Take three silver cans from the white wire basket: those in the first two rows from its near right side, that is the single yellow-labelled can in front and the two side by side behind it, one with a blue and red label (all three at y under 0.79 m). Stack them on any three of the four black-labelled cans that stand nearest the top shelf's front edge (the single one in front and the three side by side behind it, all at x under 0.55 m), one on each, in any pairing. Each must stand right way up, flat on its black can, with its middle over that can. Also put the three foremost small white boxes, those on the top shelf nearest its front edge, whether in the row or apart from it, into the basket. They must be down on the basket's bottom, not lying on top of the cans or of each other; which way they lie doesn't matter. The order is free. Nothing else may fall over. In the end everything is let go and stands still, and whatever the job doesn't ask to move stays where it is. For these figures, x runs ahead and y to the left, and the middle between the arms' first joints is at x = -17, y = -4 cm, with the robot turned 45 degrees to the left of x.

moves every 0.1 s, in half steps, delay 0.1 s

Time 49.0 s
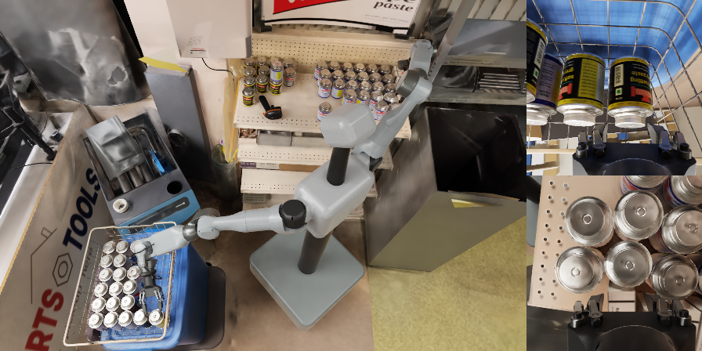C559 R678858580501600502492498600060e645755498 L382921320516540410598487511060e445846397

R500510497497500500460 L499504502500500500460
R500506497497500500460 L499504502500500500460
R498504499499500502460 L499502502500500500460
R498504499500500500463 L500502503502500501460
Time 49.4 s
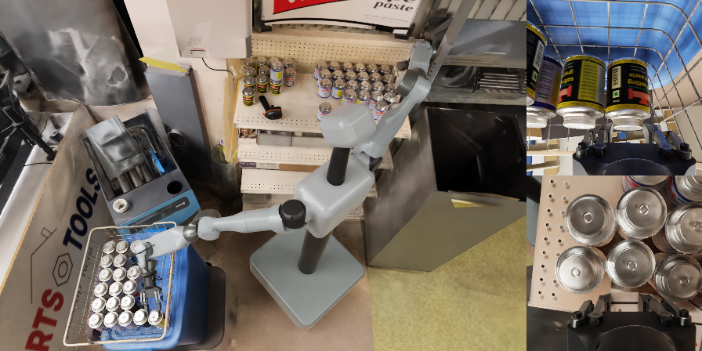C559 R678859580501600501492499600039e644755499 L382921320516540410598487511045e446848397

R498502499500500500463 L500502503502500501460
R498502499500500500463 L502502501500498500460e501506506
R500490497 L500490500e498494506
R500476497 L497476500
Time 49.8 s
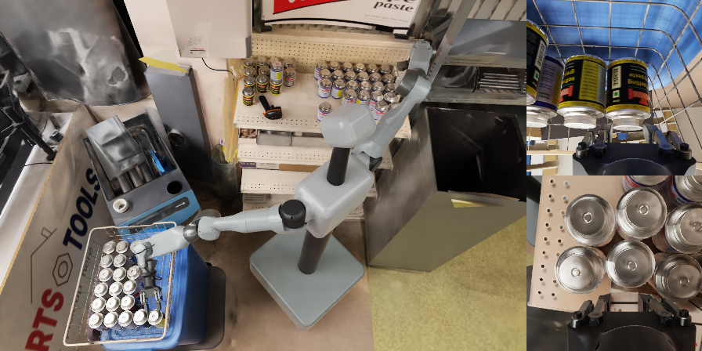C559 R678859579501600501492499600039e644755499 L382921320516540410598487512045e446847397

R501454498 L493454502500502500490
R502438501506502499490 L491438498
R502430501513504500490 L491436498500506500490
R502426497516504499490 L491438498503510500490
